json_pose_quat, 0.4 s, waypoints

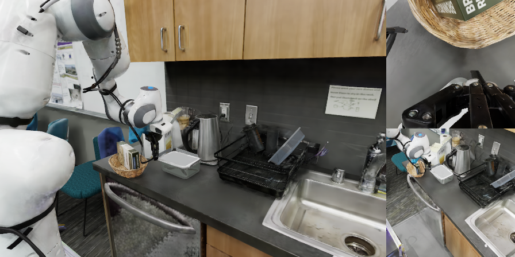R 579 174 71, 20 17 -97, 69 67 26, 1. Camera -126 -474 491, 81 51 -28, 52 -85 -1
{"arm": {"position": [0.579, 0.174, 0.071], "rotation": [0.058, 0.388, 0.912, 0.115], "gripper": 0.001}}

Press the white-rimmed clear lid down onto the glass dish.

{"arm": {"position": [0.586, 0.176, 0.068], "rotation": [0.050, 0.388, 0.913, 0.113], "gripper": 0.000}}
